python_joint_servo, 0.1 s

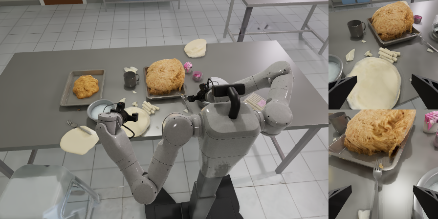R joints 9 -56 -41 -115 116 -14 -38, 470 11 106, 69 43 -58, 44 -89 -14, 89. L joints 130 -63 -167 -127 -15 50 -82, 257 423 237, 76 -30 -58, -36 -93 1, 90. Camera -529 318 1125, 66 -7 -75, -11 -99 0
right.servo_j([0.164, -0.984, -0.707, -2.010, 2.019, -0.245, -0.670])
right.gripper.move(0.089)
left.servo_j([2.267, -1.103, -2.913, -2.223, -0.267, 0.869, -1.429])
left.gripper.move(0.090)

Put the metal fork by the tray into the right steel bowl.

right.servo_j([0.156, -1.123, -0.742, -1.990, 2.092, -0.284, -0.773])
